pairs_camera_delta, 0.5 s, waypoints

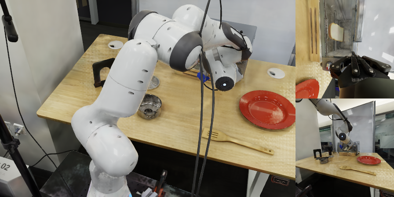R 352 -224 1432, 20 -50 84, 3 -86 -51, 0. Camera 1034, 0 -73 -68

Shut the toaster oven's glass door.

position x=+4 y=+2 z=+11 rotation rx=-0.7 ry=-0.2 rz=+0.7
